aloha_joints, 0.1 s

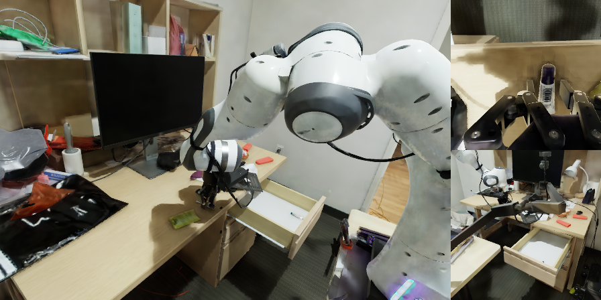R joints 41 57 -42 -110 69 145 -41, 601 -35 13, 9 -1 -100, 7 100 -1, 40. Camera 178 585 590, 47 -78 -42, -83 -55 10
[0.720, 1.003, -0.732, -1.923, 1.206, 2.536, -0.721, 0.46]

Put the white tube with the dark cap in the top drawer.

[0.724, 0.997, -0.734, -1.931, 1.205, 2.536, -0.721, 0.00]
